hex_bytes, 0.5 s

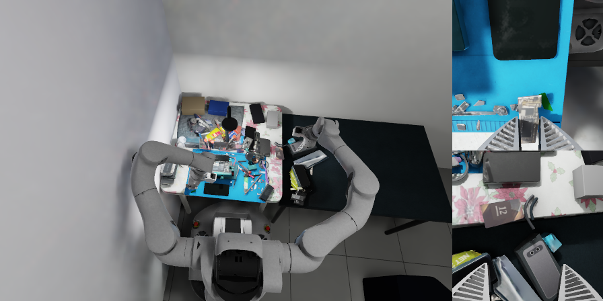R 434 1242 741, -5 95 31, 22 -29 93, 80. L -184 1362 526, -29 96 3, -10 0 -99, 21. Camera 1399, 1 87 48, 100 -1 0

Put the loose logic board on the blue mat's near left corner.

80080080080080080051F89488C82D8107D982BDE3
